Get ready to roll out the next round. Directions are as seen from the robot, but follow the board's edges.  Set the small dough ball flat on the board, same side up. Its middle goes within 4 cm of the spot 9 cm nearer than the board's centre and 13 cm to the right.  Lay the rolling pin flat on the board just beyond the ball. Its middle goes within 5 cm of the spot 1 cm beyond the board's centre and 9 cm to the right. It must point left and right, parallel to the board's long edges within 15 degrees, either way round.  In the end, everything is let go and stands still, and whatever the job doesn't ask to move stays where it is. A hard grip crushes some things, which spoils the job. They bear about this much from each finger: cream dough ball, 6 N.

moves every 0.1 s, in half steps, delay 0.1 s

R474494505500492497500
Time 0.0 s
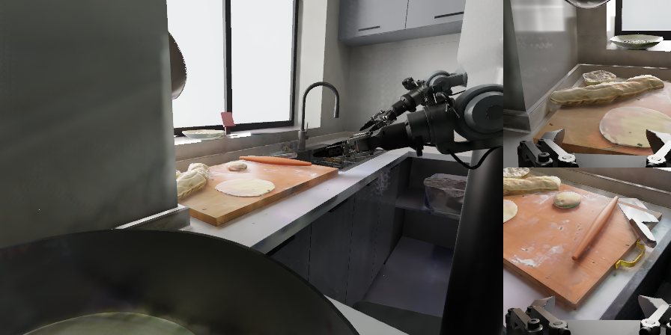C512 R605523517419558501502502600090e749457494 L535524399414528542544501590090e679501329

R449488509502486496500
R416474515506472495500
R399470517506462492500e407494686
R386466520510456491500e379460700
R390474516512452489500
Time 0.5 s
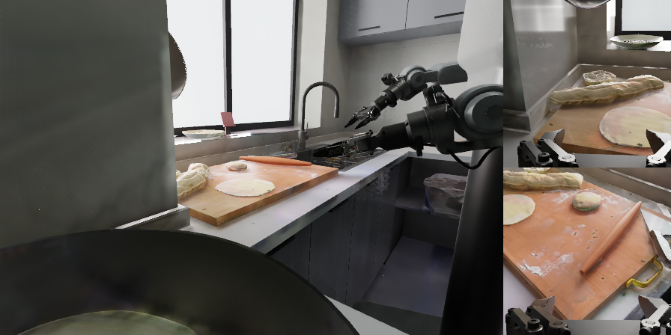C512 R588519520425564484479501598090e734456518 L535524399414528542544501590090e679501329

R392478512513452491500
R393482514515454489500
R396490508513456488500e331406603
R396496505515458489500
R397508500517460489500
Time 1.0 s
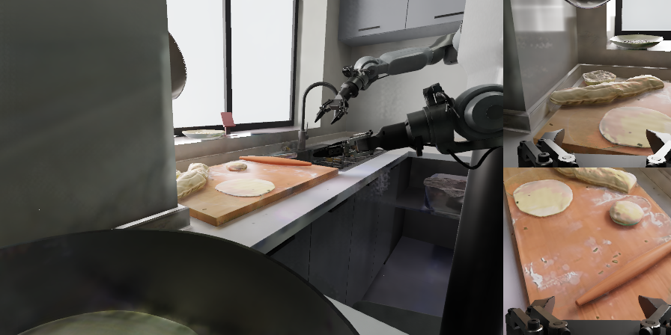C512 R559516522443573463441495580090e692437549 L535524399414528542544501590090e679501329

R395514495517462489500
R391522491516474488500
R387530489517484489500
R386536479517490489500
R386538476516496491500
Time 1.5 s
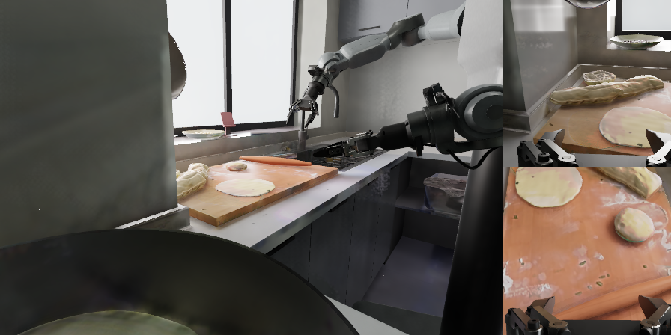C512 R535520521455582464428491569090e655424551 L535524399414528542544501590090e679501329

R389544471515498492500
R394550470513500494500
R401556466512500495500
R404558463507498496500
R414556465
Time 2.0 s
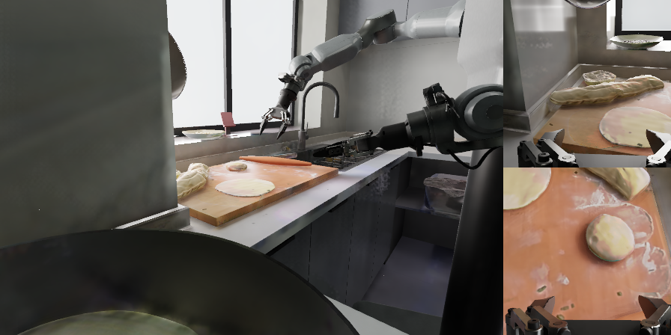C512 R509532516459587473428488569090e625426540 L535524399414528542544501590090e679501329

R421552467
R433546469
R442540472
R452534477
R460528480
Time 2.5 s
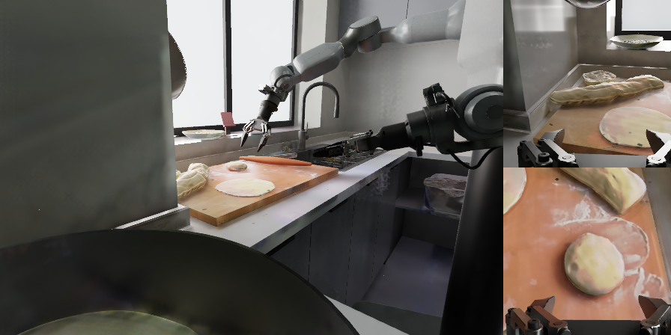C512 R493542510460588473428488568090e608434529 L535524399414528542544501590090e679501329

R478516485
R492506491
R499502496
hold
hold
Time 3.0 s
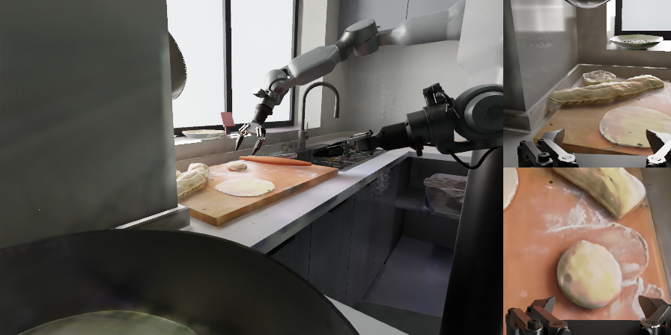C512 R490544508460588473428488568090e603439523 L535524399414528542544501590090e679501329

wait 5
R481514479
R464528460
R468538456
R480542469
R489538485
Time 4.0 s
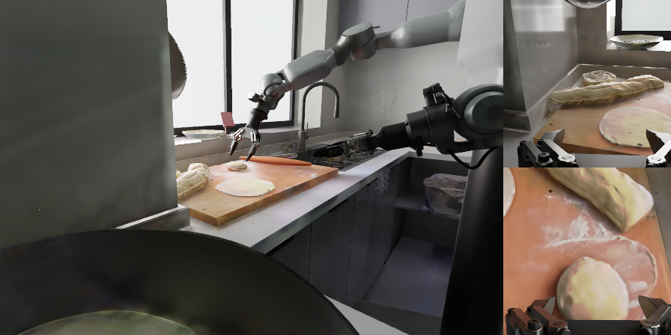C512 R484551502460587473428488568090e598445516 L535524399414528542544501590090e679501329

R492534488
R493526490
R495520494
R497510497500500500495
R500504500500500500495
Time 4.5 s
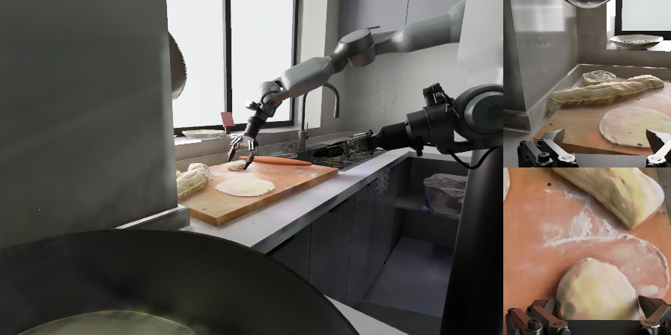C512 R482556501460588473428488568089e596449512 L535524399414528542544501590090e679501329

R500500500500500500495
R500500500500500500495
R500500500500500500495
R500500500500500500495
R500500500500500500495
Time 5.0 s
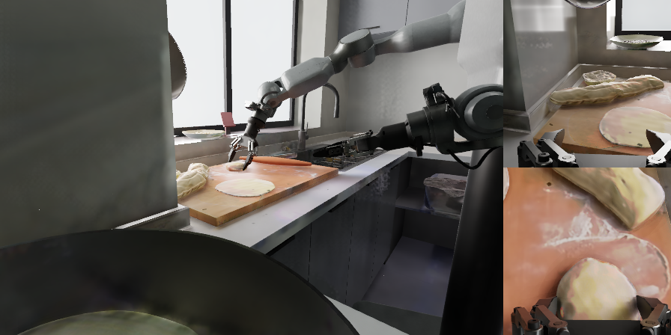C512 R482556501460587473428488568082e596450512 L535524399414528542544501590090e679501329

R500500500500500500495
R500500500500500500495
R500500500500500500509
R500500500500500500495
R500500500500500500495
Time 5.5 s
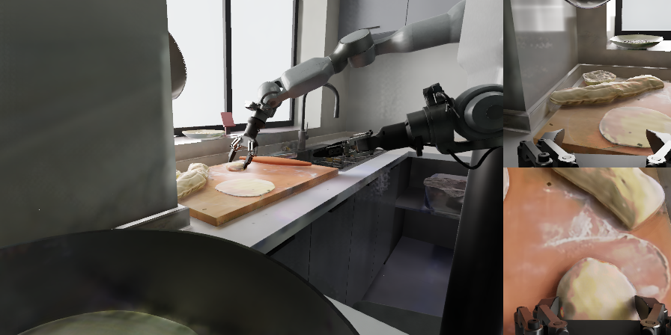C512 R482556501460587473428488568078e596450512 L535524399414528542544501590090e679501329

hold
R500500500500500500509
hold
hold
hold
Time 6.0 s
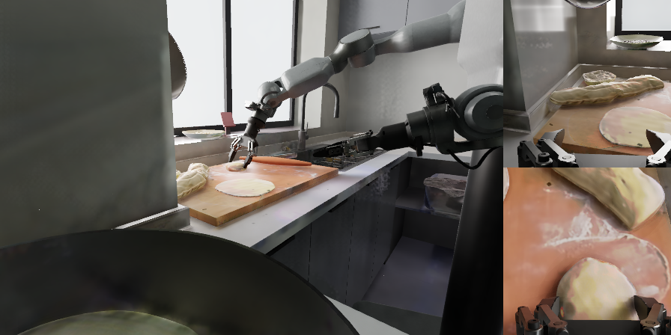C512 R482556501460587473428488568078e597448513 L535524399414528542544501590090e679501329

R501480501500502500500
R503458500500504500500
R516440499501510501500
R531436501501516501500
R558458496499520501500
R571478495499522501500
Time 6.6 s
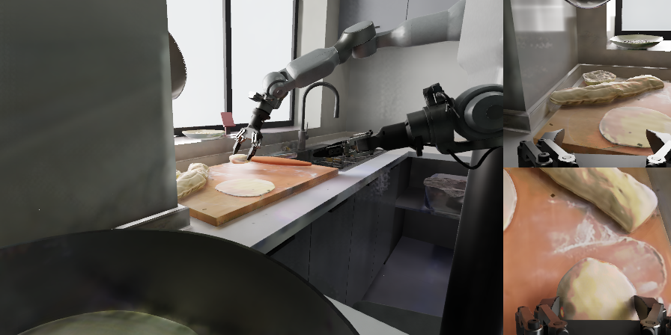C512 R489546499457588479436487576078e604439524 L535524399414528542544501590090e679501329

R588492490497524500500
R590492488499528501500
R591492487499528501500e557474548
R590494483497526500500e548470535
R587496491501524499500
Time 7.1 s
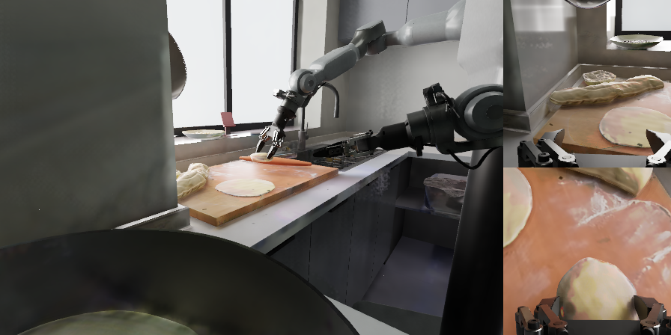C512 R511546496453588489457488590078e618435538 L535524399414528542544501590090e679501329

R584498491500524500500
R576506488500520500500
R567512487499516499500e518482511
R551514491497512500500e506474503
R540512499503506500500
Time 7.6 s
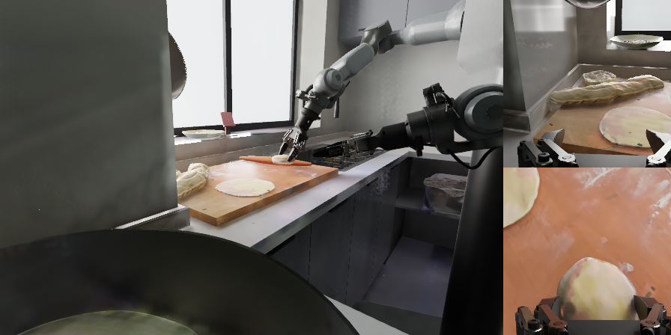C512 R528548493452588497474489596078e626433542 L535524399414528542544501590090e679501329

R523506501
R508502500
R500498506
R500498506
R500498506
R498498504
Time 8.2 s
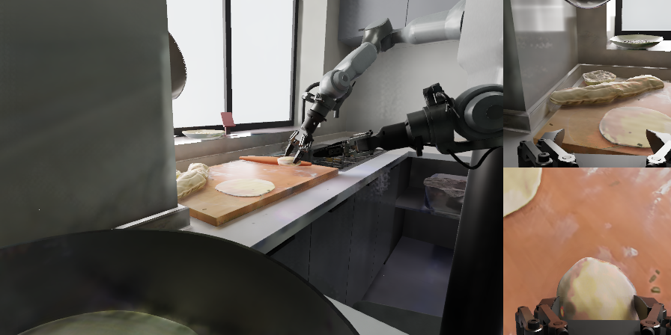C512 R531549493452588498474488596078e626432543 L535524399414528542544501590090e679501329

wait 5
R499514501
R500528503
R503534500
R504532496
R502522496e483498491
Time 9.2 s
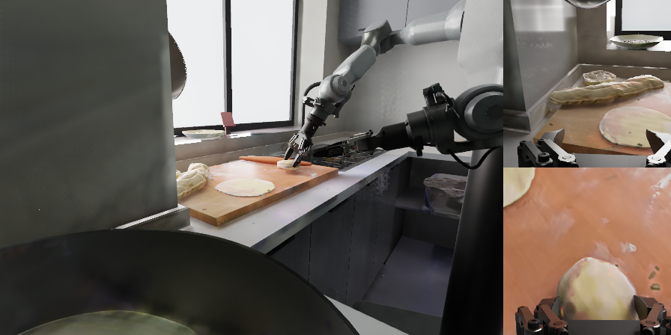C512 R531554494452588499475487596078e625433542 L535524399414528542544501590090e679501329

R502518496e486494491
R499506496500500500514
R499502496500500500512
R500502497500500500508
R502502496
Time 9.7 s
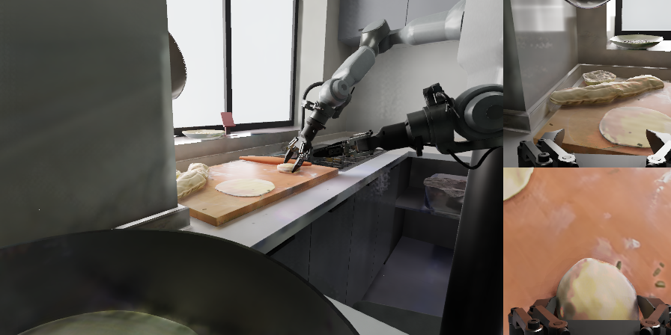C512 R531555494452588499475487596088e623433541 L535524399414528542544501590090e679501329

R502502496
R502502496
R502502496
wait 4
R503482500
R506464500
R504444504
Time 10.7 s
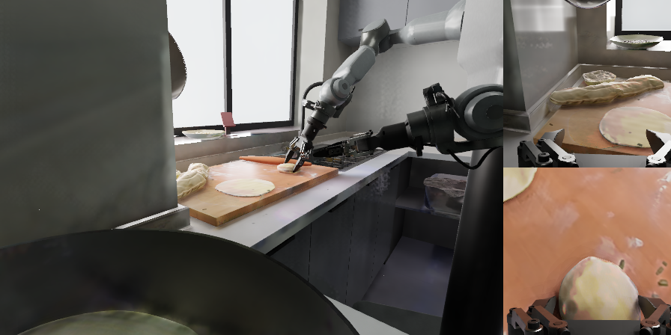C512 R532552493453588499475488596088e625431542 L535524399414528542544501590090e679501329

R504436507
R490440534499516499500
R476448557496534496500e502460496
R466468572495542494495e486468488
R463484575496544493495
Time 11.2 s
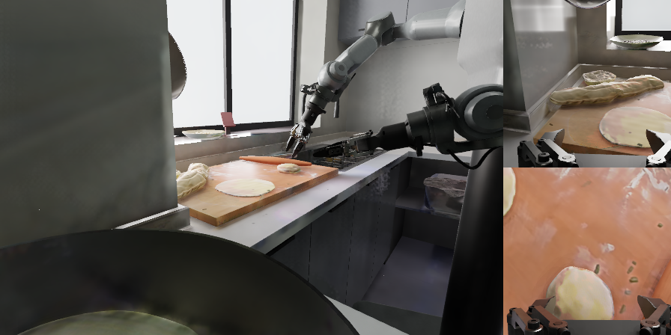C512 R530541501457590504494492600087e626426542 L535524399414528542544501590090e679501329

R466500572493546493495
R466506566492546494495
R469510567493542495495
R472510564493538495495e475506485
R475510555494530497495e479504486
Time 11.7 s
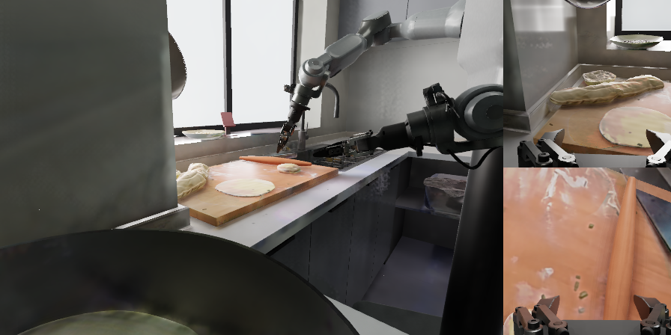C512 R524543517467593512533499595079e622426539 L535524399414528542544501590090e679501329

R478508553497522497495
R490506531499512499495
R495502513500504500495
R499500501500500500495
R499498501500500500495
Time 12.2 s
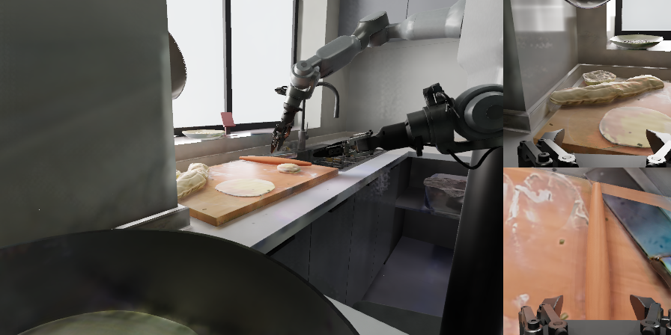C512 R521544524469594514542500591072e619427538 L535524399414528542544501590090e679501329

R499498501501500501495
R499498501501500501495
R500500503500500500495
R500500506500500500495
R498498504500500500495
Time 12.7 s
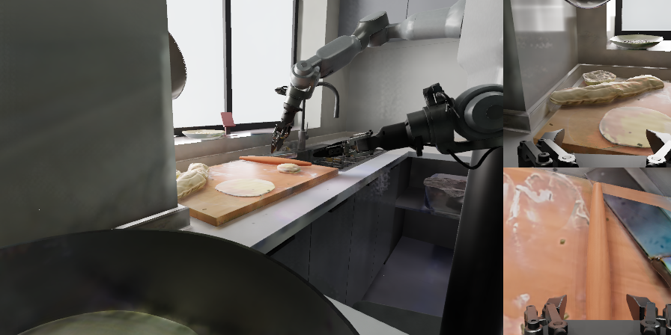C512 R521544524469594514541500591064e619427538 L535524399414528542544501590090e679501329

R500500500500500500495
hold
hold
hold
hold
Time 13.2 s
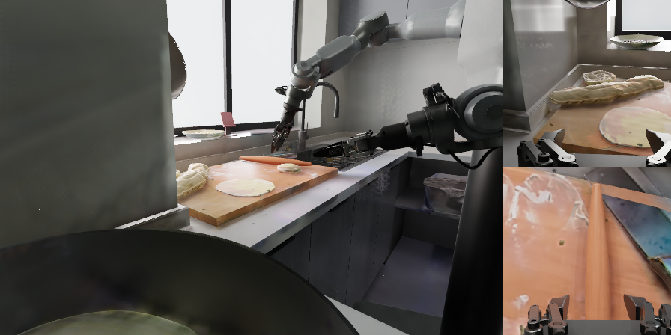C512 R520544524469594514542500591060e618428537 L535524399414528542544501590090e679501329

R498516504500504500500
R497534508
R497548506
R494550505
R494538503
R497526500
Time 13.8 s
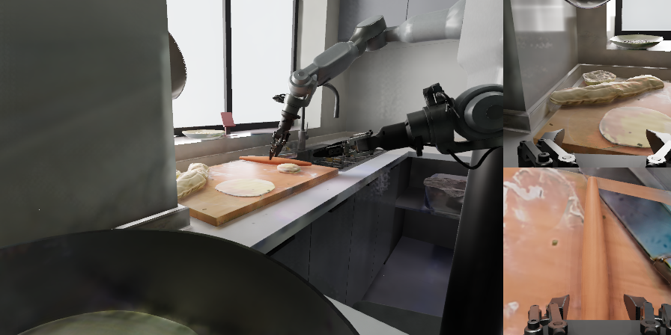C512 R519553526469594514543500590060e616431536 L535524399414528542544501590090e679501329

R499512499500502500460
R500506500501502499460
R501502499501500499460
R500502497500498500469e503508503
R501502499500500500469e504508504
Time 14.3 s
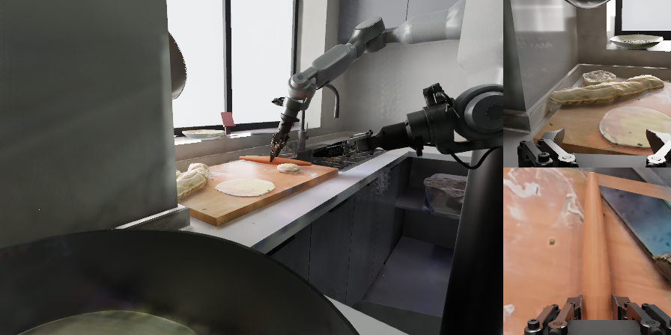C512 R519554526469594515543500590032e615433535 L535524399414528542544501590090e679501329

R503502500500500500469
R501486499
R501470499
R493446495500488500490
R489434491499476501490
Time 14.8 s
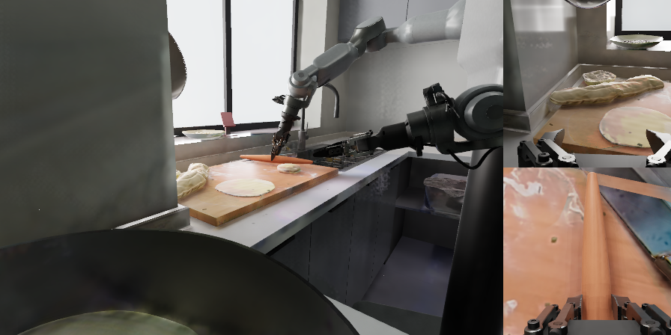C512 R519548524469594513537500593032e617431537 L535524399414528542544501590090e679501329

R486452497500486503490
R494480505
R499496501
R497496500
R496496501
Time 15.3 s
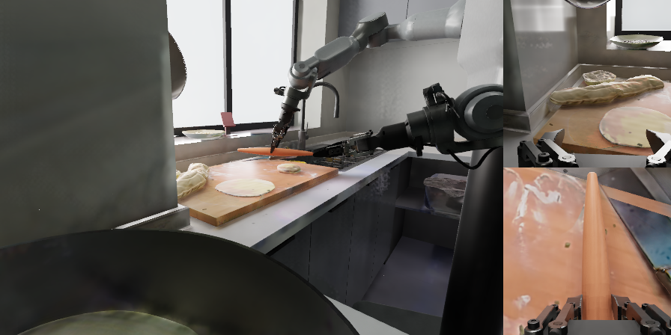C512 R519544524468594511534500594032e618428537 L535524399414528542544501590090e679501329

R496496501
R496496501
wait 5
R490500480500480500490
R478500461500460500490
R476500456500452500490
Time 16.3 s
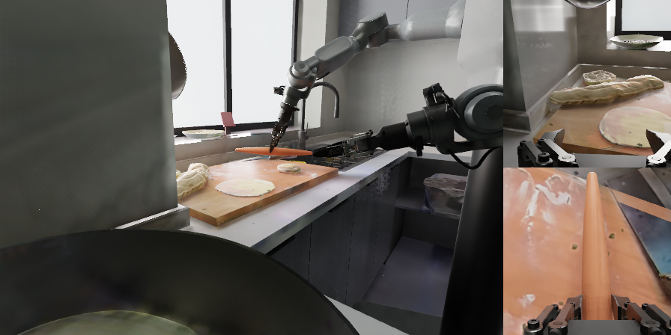C512 R516544520467594507520500598032e617427536 L535524399414528542544501590090e679501329

R478498461500452500490e477468478
R480498467500454500490e472460472
R480494472503452500490
R480496472503452500490
R481498471500454500490
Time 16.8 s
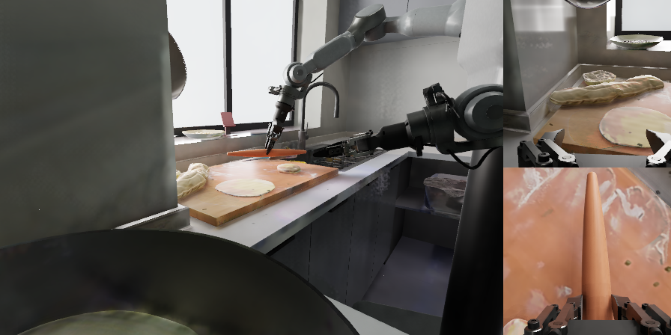C512 R511544510467594490471500596032e610422530 L535524399414528542544501590090e679501329

R480500469500454500490e460472453
R479502471501452501490e453472446
R481508474506450500490
R481516471503452500490
R487534477501454499490
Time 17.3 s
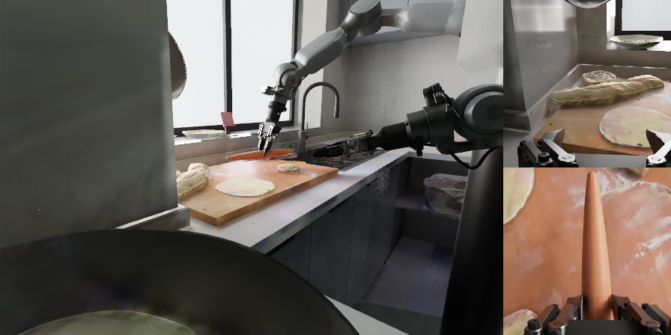C512 R506546501474594476432500574032e602422521 L535524399414528542544501590090e679501329

R492546485501458499490
R497546494501478499490
R501540499501494499490
R503526497
R504514499
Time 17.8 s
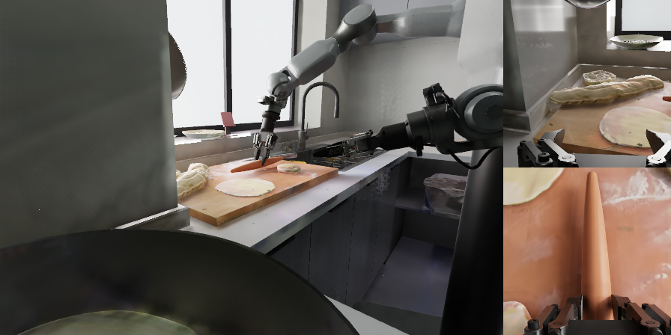C512 R505554500478594474423500563032e597428516 L535524399414528542544501590090e679501329

R501506499
hold
hold
R503502497
R503502497
R503502497
R503502497
R503502497
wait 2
R501502499499500499525
R501502499499500499525
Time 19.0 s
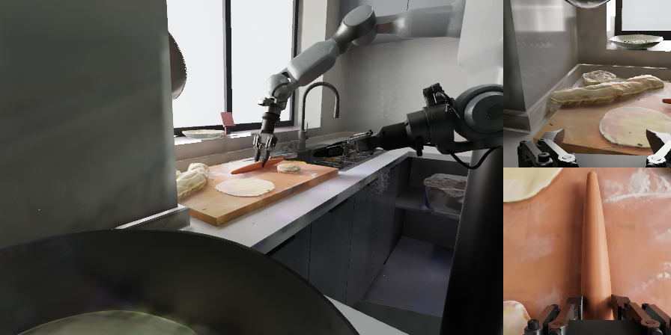C512 R506555500479594473422500563041e597429515 L535524399414528542544501590090e679501329

R500502500500500500522
R497496503500500500507
R497496503
R496496504
hold
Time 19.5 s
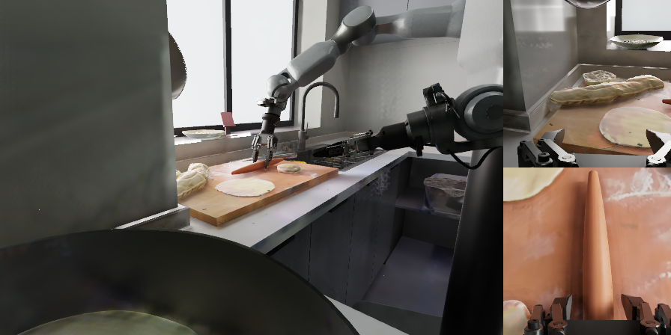C512 R505555500479594473422500563055e598428516 L535524399414528542544501590090e679501329

R505474506
R511450512
R516424523
R523412528
R533416527
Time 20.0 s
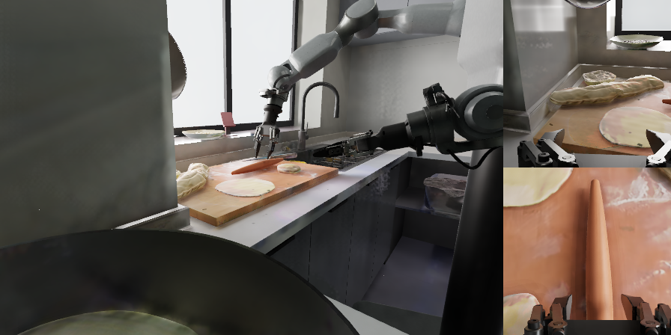C512 R509542503479594473422501563055e602420519 L535524399414528542544501590090e679501329

R539426524
R540440520e551450538
R535446517e549460533
R517468509
R503486506
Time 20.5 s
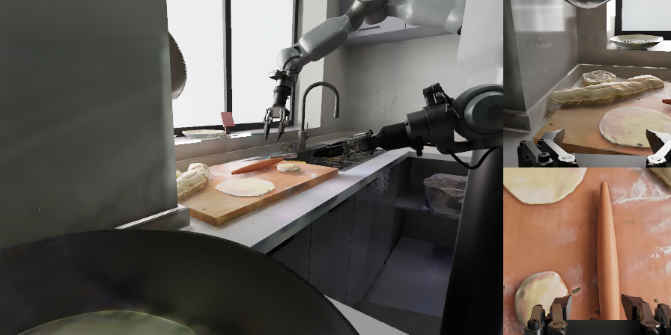C512 R517529507479594473422501563055e611409526 L535524399414528542544501590090e679501329

hold
hold
hold
hold
hold
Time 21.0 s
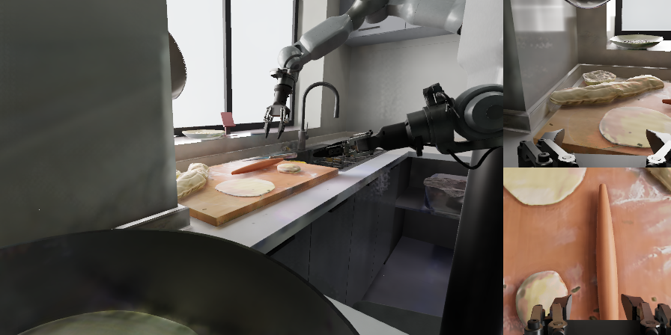C512 R517528507479594473422500563055e612408526 L535524399414528542544501590090e679501329

hold
hold
hold
hold
hold
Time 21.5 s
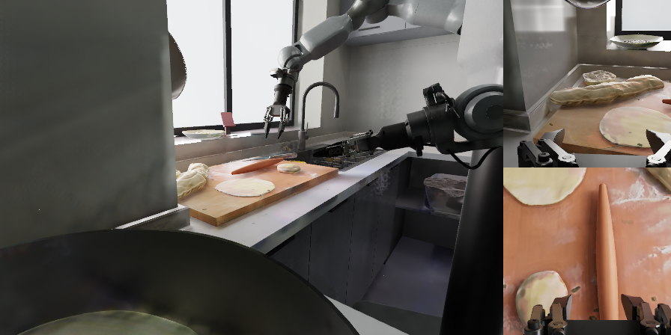C512 R517528507479594473422500563055e612408526 L535524399414528542544501590090e679501329

hold
hold
hold
